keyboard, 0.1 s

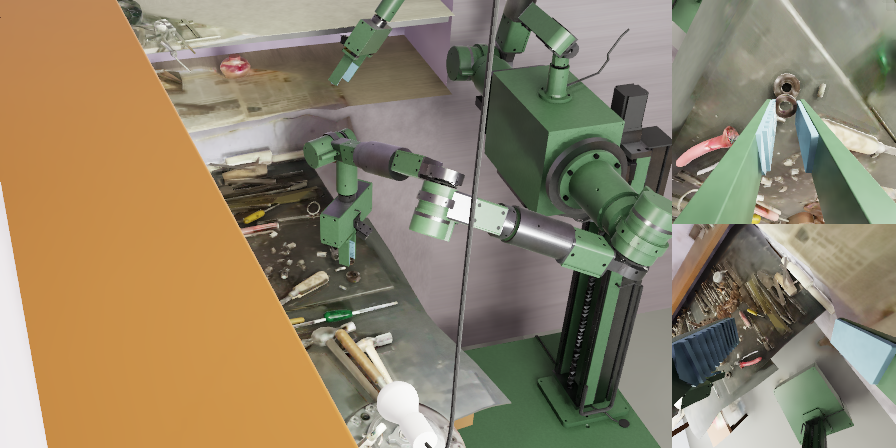R 13 940 1942, -55 83 -13, 31 35 88, 86. L 24 1166 1535, 1 100 0, -47 0 -88, 18. Camera 1220, 0 58 82, 100 0 0

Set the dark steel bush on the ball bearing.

R> x1 L> d3 f4 x18
